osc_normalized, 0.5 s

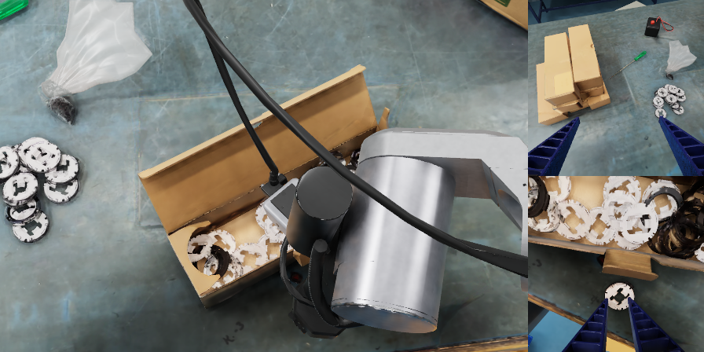R 249 -236 18, 10 8 -99, 55 -84 -1, 27. L 340 324 262, 77 -21 -60, -25 -97 1, 103. Camera 103 -147 727, 38 -4 -92, -13 -99 -1

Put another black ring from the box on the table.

[0.287, 0.003, 0.328, -0.054, 0.011, -0.005, 0.10, 0.000, 0.000, 0.000, 0.000, 0.000, 0.000, -1.00]
